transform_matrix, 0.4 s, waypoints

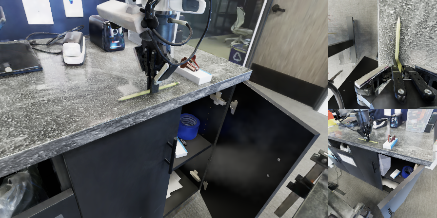R 688 113 398, -1 2 -100, 100 8 -1, 6. Camera 353 344 612, 64 -52 -56, -58 -81 9
matrix: -0.076 0.997 -0.007 0.688 0.997 0.076 0.020 0.113 0.020 -0.005 -1.000 0.398; gripper: 0.006

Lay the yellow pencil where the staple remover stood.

matrix: -0.059 0.998 -0.006 0.696 0.998 0.059 0.001 0.115 0.001 -0.006 -1.000 0.394; gripper: 0.000
